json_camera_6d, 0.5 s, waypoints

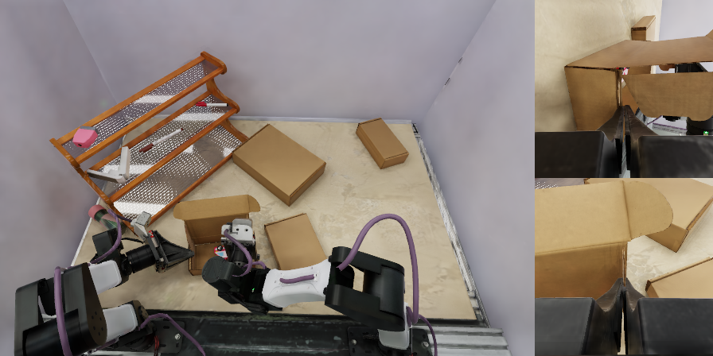R -56 133 807, 8 -77 64, 100 4 -7, 1. L -217 204 825, 80 -27 54, 32 -57 -76, 0. Camera 856, 0 -56 -83
{"right": {"position": [-0.056, 0.133, 0.807], "rotation": [-0.030, -0.640, -0.767, 0.996, 0.042, -0.073], "gripper": 0.001}, "left": {"position": [-0.217, 0.204, 0.825], "rotation": [-0.512, -0.778, 0.363, 0.321, -0.566, -0.760], "gripper": 0.000}}

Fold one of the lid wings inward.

{"right": {"position": [-0.056, 0.136, 0.810], "rotation": [-0.072, -0.658, -0.750, 0.996, -0.004, -0.092], "gripper": 0.030}, "left": {"position": [-0.221, 0.207, 0.833], "rotation": [-0.526, -0.778, 0.343, 0.361, -0.569, -0.738], "gripper": 0.000}}
